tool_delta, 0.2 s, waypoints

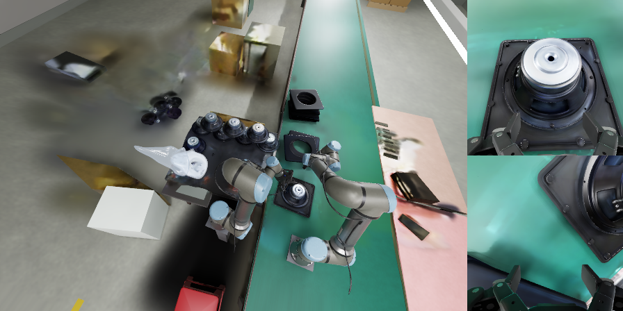R 589 1229 699, -22 98 3, -88 -18 -45, 87. L 402 1246 541, 50 84 -20, -40 2 -92, 87. Camera 1304, 1 84 55, 100 -1 0

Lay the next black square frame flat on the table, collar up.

R474494497505505469501 L500500500500500500501
